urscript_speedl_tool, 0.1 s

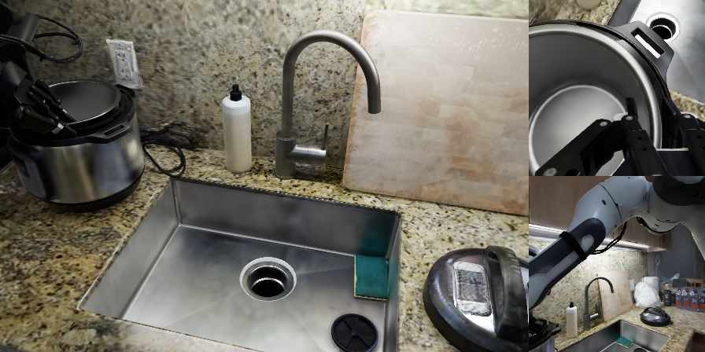R -360 436 747, 61 79 12, 19 0 -98, 29. Camera 787, 0 59 81, 100 0 0

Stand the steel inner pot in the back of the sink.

speedl(in_tool([-0.003, 0.003, -0.004, 0.00, 0.00, 0.00]), a=5)
rq_move(169)
